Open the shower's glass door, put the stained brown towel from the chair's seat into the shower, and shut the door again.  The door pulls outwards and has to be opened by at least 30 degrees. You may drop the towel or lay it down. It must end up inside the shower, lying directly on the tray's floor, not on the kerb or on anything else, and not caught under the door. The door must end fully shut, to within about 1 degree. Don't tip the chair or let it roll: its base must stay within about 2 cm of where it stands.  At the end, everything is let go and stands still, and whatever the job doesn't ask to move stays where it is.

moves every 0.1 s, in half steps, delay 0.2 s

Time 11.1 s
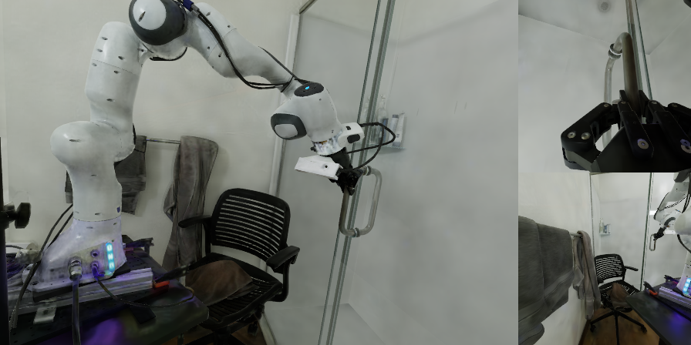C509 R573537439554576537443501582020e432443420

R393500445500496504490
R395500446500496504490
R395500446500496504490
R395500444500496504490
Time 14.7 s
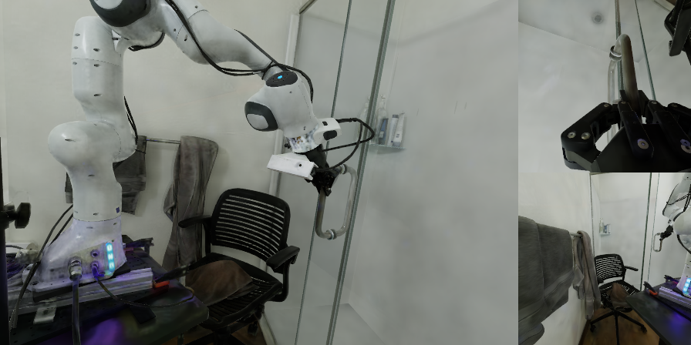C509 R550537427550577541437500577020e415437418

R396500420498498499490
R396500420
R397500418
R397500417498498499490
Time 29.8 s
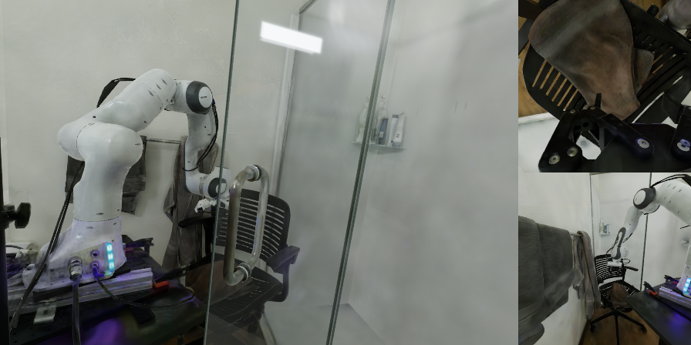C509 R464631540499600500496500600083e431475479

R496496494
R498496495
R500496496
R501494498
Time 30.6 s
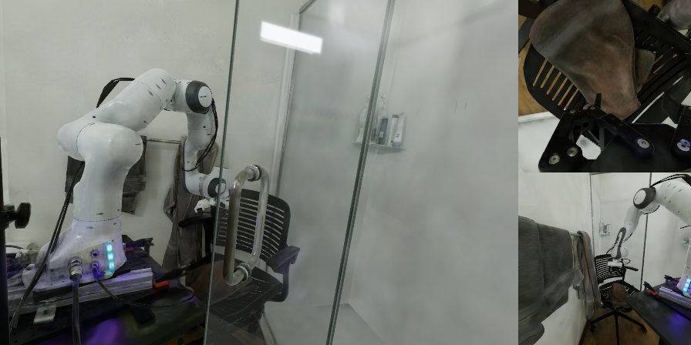C509 R464631540500600500495500600083e431474479

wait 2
R506528507488498493500
R512556513475496488500
R512564518473498487500
R515586534468498483500
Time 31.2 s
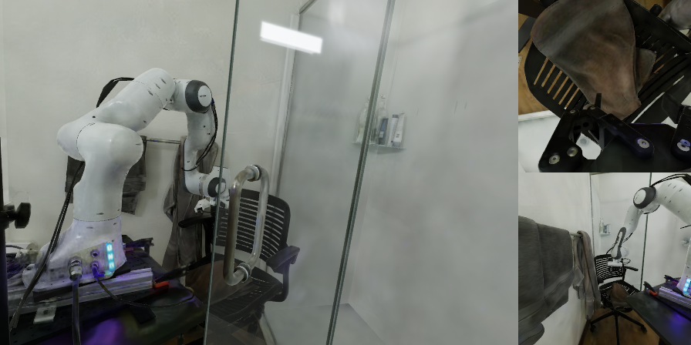C509 R464632538502600496494504600083e429476481

R521602540462498481500
R527594536466498482500
R528604537469498481500
R530612533469498481500
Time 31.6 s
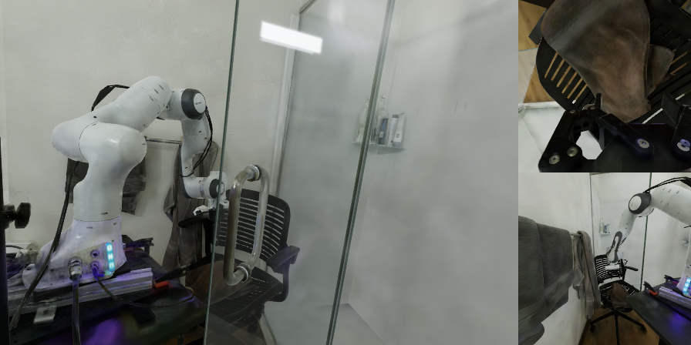C509 R465640540509597480493521597083e423485488

R529608529471498482500
R525606525477498487500
R518600520485500490500
R515588512488500491500
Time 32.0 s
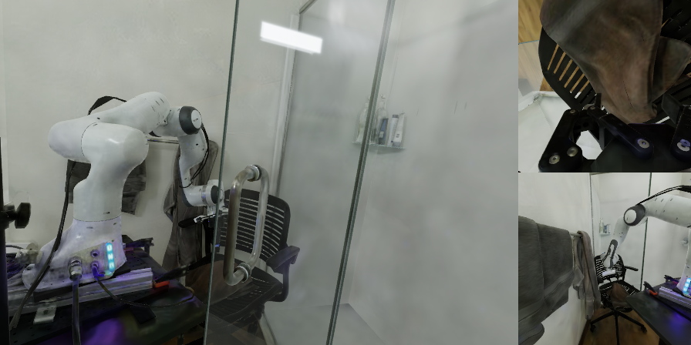C509 R468651542516593467493535594083e419500495

R512566509491500494500
R506556507495500496500
R502548505
R501544503
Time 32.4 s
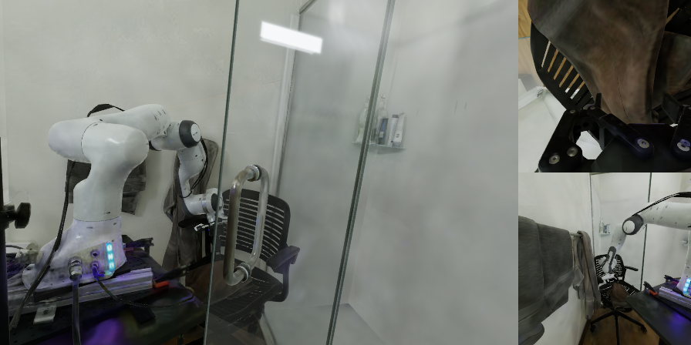C509 R469660543519591464493538592083e419511496

R499542502
R498542499
R498544499
R498544499
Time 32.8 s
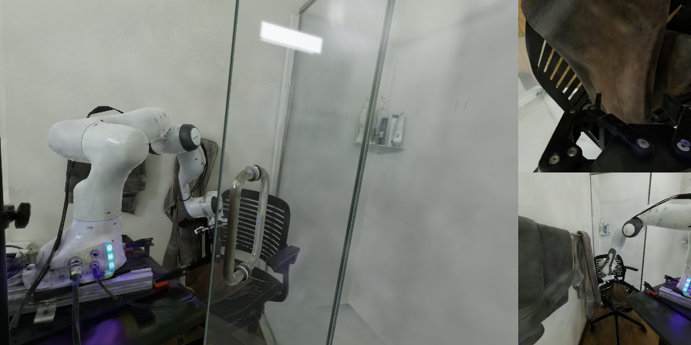C509 R470663543520591464493538592083e419514497

R497542501
R499536504
R499530504
R499526504
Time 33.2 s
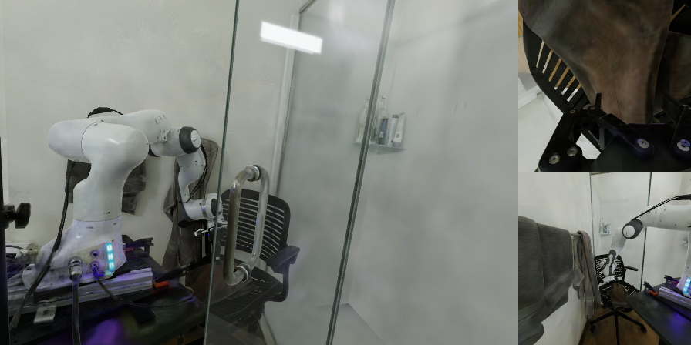C509 R470666542520591463493539592083e419516497

R499526504
R497524503
R497524501
R497518501
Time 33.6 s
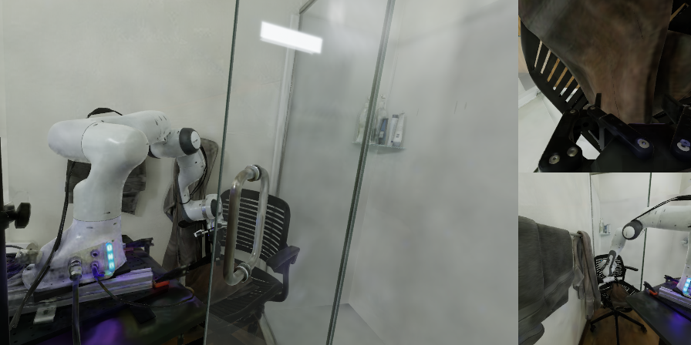C509 R470667542520591463493539592083e419518497

R497510501
hold
R499496502
R497494501
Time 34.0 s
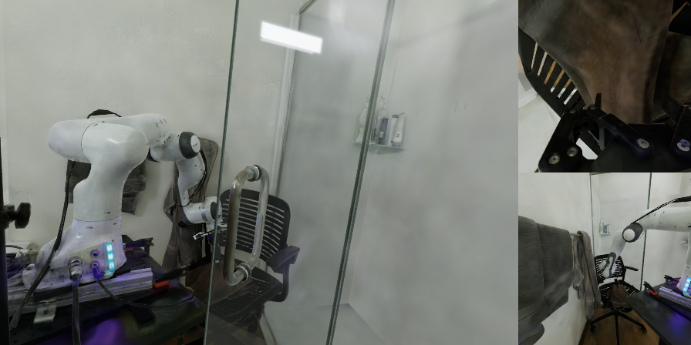C509 R470670542521591463494539592083e419521497

R496494499
R494496498
R494496498
R494496498
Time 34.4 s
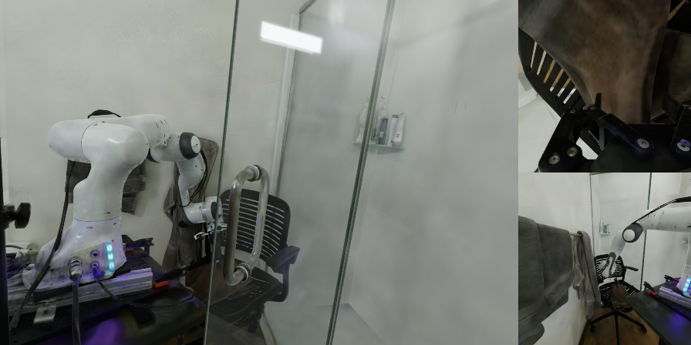C509 R470670543520591463494539592083e419521496

R494496498
R497496497
R497496497
R499496497
R499496497
R499496497
R497496497
R497496497
R497498497
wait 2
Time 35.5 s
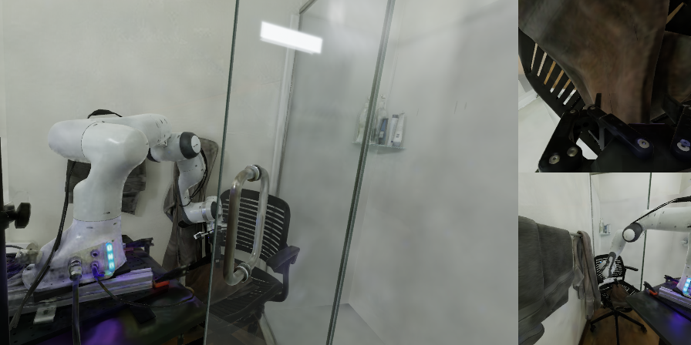C509 R469669543520591463494539592083e419521496

hold
hold
hold
hold
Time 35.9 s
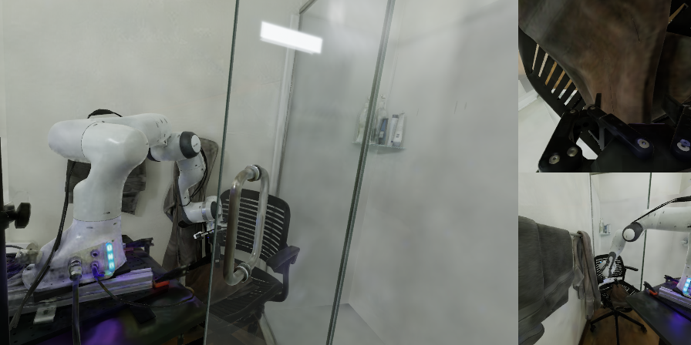C509 R469669542519591463494539592083e419520496

R502500501500500500460
R502500501500500500460
R502500501500500500460
R500502500500500500460
R501502498500500500460
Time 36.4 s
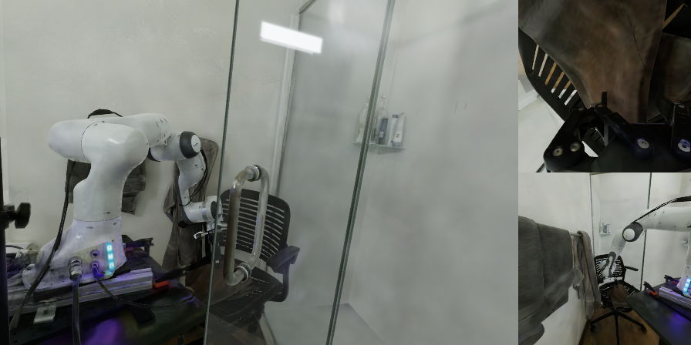C509 R469669543519591463494539592059e419520496

R501504498500500500460
R499506497498500499460
R500506496498500499460
R499506497498500499460
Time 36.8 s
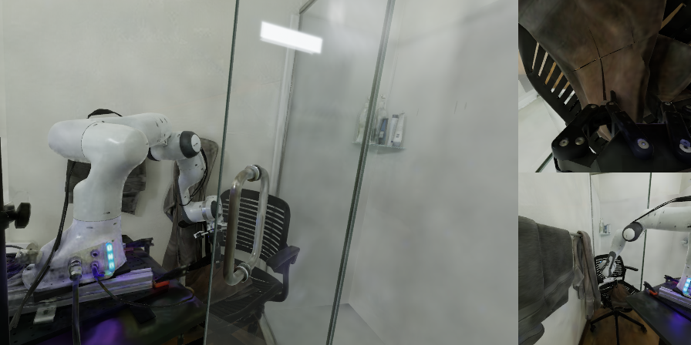C509 R469668543520591463494539592046e419520496

R499506497
R499506497
R501506498
R501506498
R500488500
R500468500
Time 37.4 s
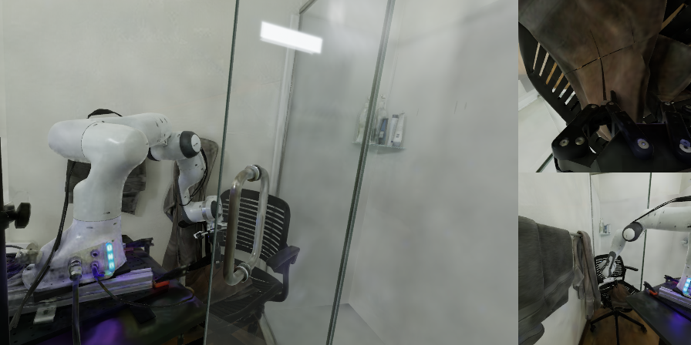C509 R469668542519591462494539592046e419520496

R500430500
R500394500
R502354501500500500460
R503326499500500500460
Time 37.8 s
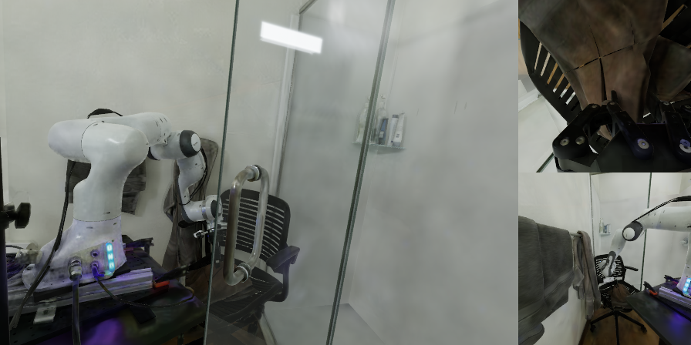C509 R469665543519591462494539592040e419516496

R500356494500500500460
R498350488504500501460
R498348484506500502490
R498336482512500503490
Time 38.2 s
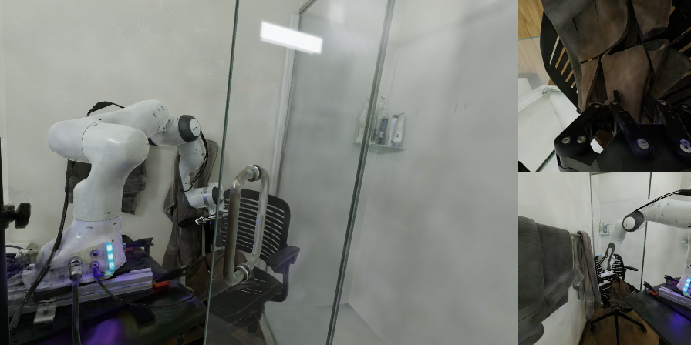C509 R469647544518591463495539592039e418501495

R498322484516500504490
R497358486514500503490
R494356487517500505490
R494354487521502506490
